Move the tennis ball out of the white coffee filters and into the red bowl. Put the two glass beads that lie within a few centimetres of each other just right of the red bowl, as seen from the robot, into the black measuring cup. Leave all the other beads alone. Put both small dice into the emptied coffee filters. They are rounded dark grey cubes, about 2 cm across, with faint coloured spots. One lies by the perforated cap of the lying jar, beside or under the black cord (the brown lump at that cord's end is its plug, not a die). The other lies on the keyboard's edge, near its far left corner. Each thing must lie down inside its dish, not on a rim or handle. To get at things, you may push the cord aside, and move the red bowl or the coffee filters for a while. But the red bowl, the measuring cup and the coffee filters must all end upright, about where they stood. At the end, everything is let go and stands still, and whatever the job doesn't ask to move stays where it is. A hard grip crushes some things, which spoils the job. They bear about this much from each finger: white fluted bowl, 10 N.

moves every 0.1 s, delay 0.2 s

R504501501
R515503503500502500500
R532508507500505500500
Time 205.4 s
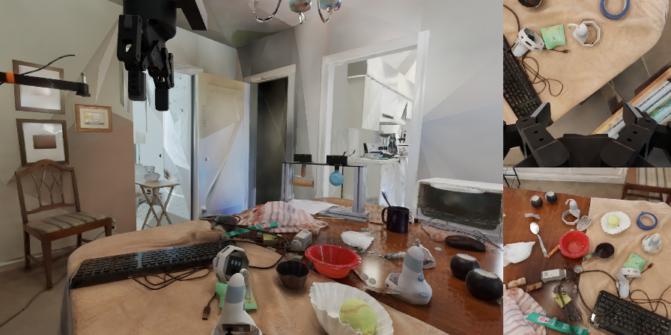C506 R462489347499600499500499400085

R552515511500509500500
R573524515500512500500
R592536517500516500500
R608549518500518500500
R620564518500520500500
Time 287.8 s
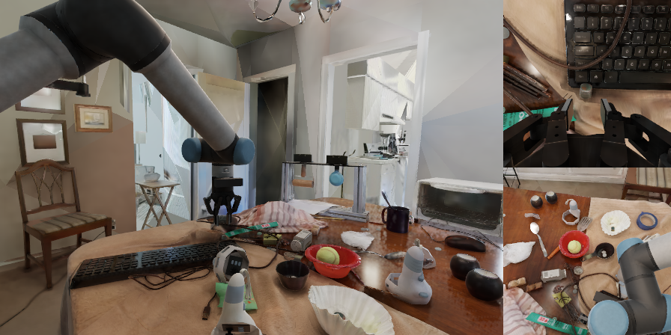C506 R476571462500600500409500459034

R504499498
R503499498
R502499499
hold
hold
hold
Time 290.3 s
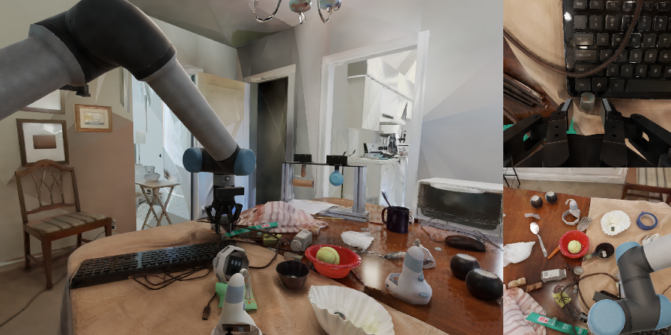C506 R477578460500600500409500459034

R500508500
R500508500
R500507500
R500506500
R500506500
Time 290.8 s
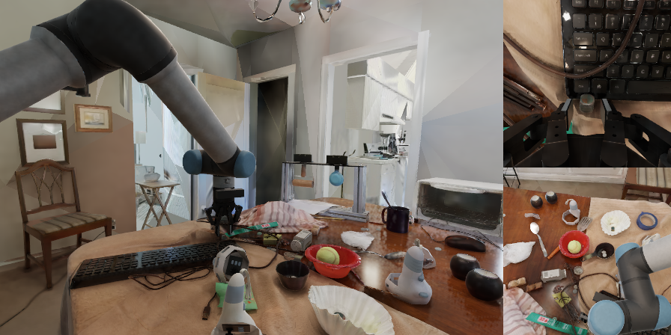C506 R477580460500600500409500459034

R500506500
R500507500
R500507500
R500507500
R500506500
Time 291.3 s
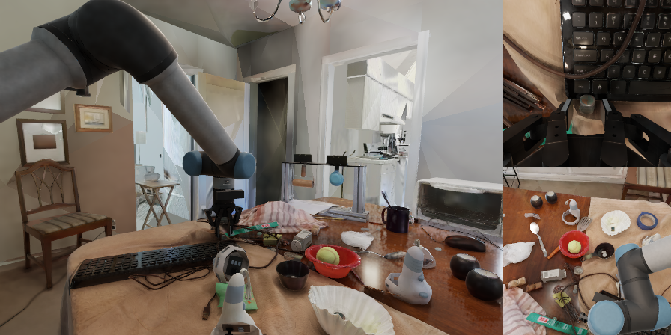C506 R477581460500600500409500459034

R500505500
R500504500
R500504500
R500503500
R500502500
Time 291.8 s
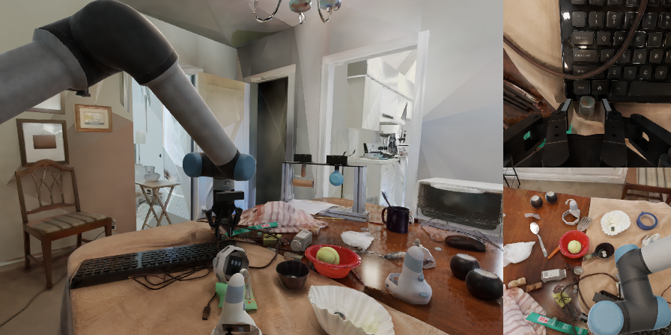C506 R477582460500600500409500459034

hold
hold
hold
R499501500500500500466
R499501500500500500466
R499500500500500500466
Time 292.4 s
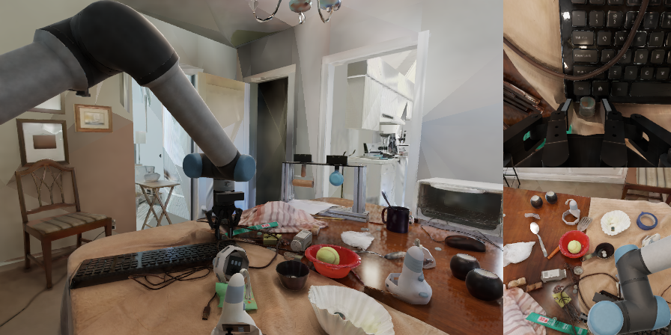C506 R478582460500600500409500459034

hold
R499498497500500500475
R499496496500500500482
R499496497500500500483
R500496498500500500483
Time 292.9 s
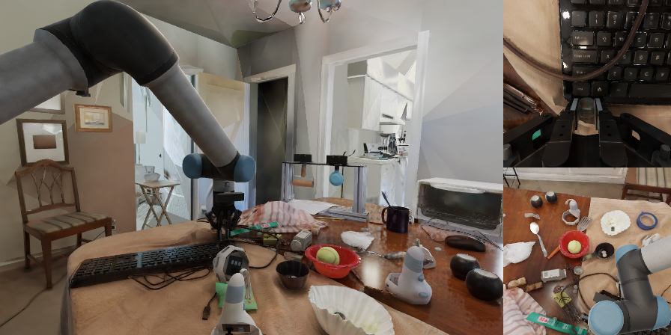C506 R477583460500600500409500459017

R500496498
R500496499
R500496499
R500496499
R501486498
R502476498
R509465488
R516458478
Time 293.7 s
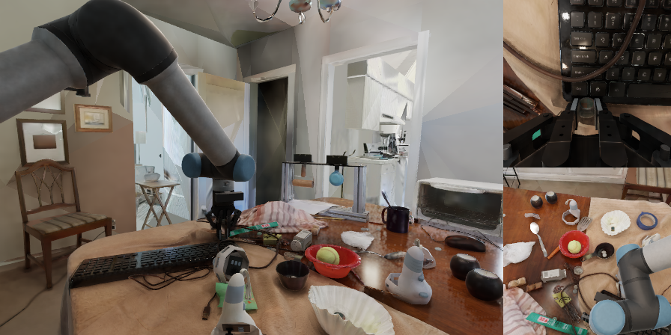C506 R477582459500600500409500459017

R525452463
R532448452
R537446444
R539445440
R530458453
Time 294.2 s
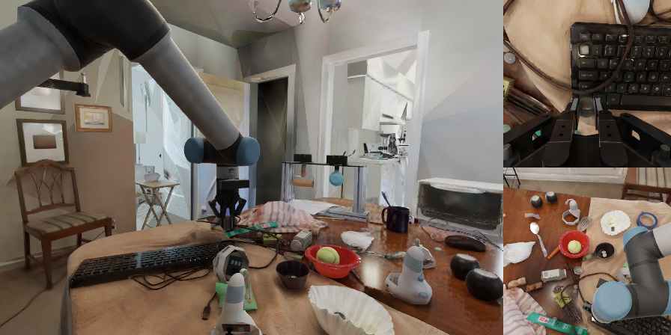C506 R483569451500600500409500459017

R531457452
R532456450
R536452445
R539448440
R540446438
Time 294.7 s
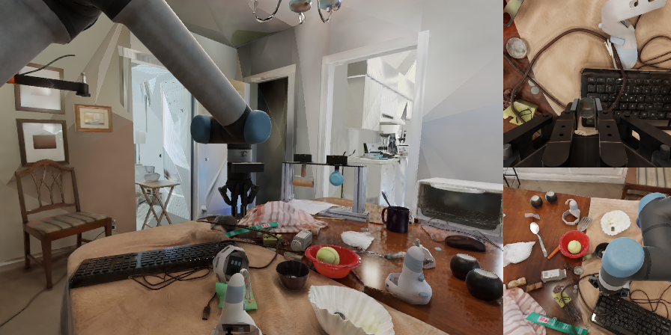C506 R493555436500600500409500459017

R531458452
R531457451
R532456450
R535452445
R539448440
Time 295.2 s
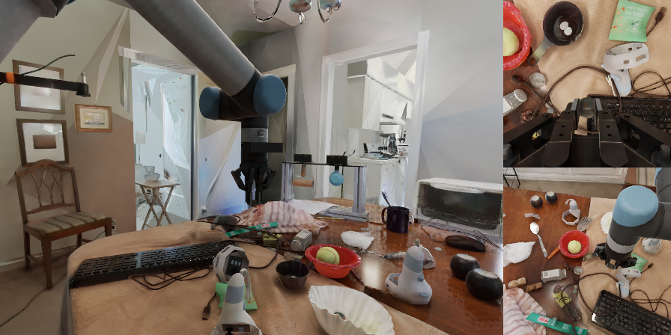C506 R504541419500600500409500459017

R540446438
R531458452
R530459455
R529460456
R529461458
